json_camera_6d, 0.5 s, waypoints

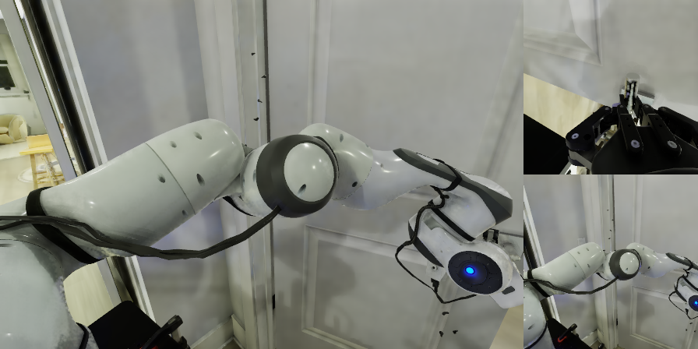R 599 206 651, 71 13 70, 17 -99 1, 18. Camera 738, -3 -92 -40
{"arm": {"position": [0.599, 0.206, 0.651], "rotation": [-0.687, -0.111, 0.718, 0.168, -0.986, 0.008], "gripper": 0.018}}

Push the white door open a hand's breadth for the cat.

{"arm": {"position": [0.598, 0.208, 0.654], "rotation": [-0.700, -0.099, 0.707, 0.168, -0.985, 0.028], "gripper": 0.000}}
